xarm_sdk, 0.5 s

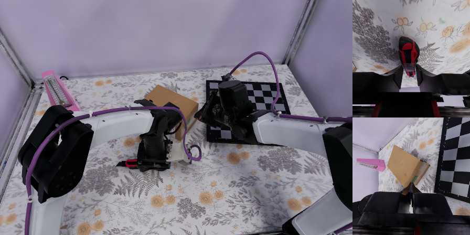R 390 -111 123, 79 34 -51, -4 -80 -59, 0. L 284 70 21, -2 2 -100, -99 15 2, 35. Camera -105 -3 718, 63 -5 -77, -9 -100 -1
right.set_servo_cartesian([389.8, -111.5, 123.0, -130.9, -38.1, -38.3])
right.set_gripper_position(0)
left.set_servo_cartesian([284.4, 70.1, 21.3, 178.9, 1.2, -98.8])
left.set_gripper_position(356)

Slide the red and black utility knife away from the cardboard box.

right.set_servo_cartesian([389.8, -111.4, 123.1, -130.8, -38.2, -38.4])
left.set_servo_cartesian([243.1, 51.1, 36.8, 180.3, -0.1, -71.1])
left.set_gripper_position(0)
